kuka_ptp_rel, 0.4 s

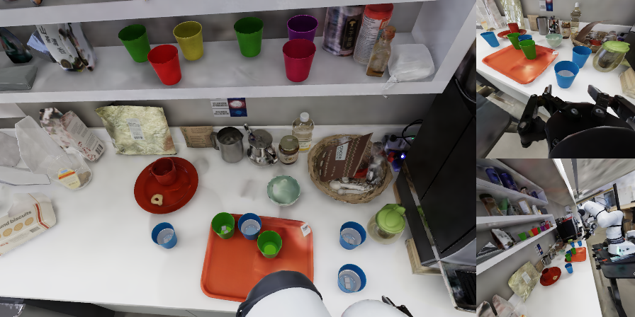R joints -47 44 -34 -115 81 94 24, 293 -449 86, 79 36 -50, 41 -91 -1, 88. Camera 138 -199 1029, 56 12 -82, 7 -99 -11

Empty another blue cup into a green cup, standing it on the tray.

PTP_REL {A1 1.49, A2 0.48, A3 2.20, A4 -0.66, A5 2.43, A6 2.47, A7 -0.18}
GRIP(87.5)
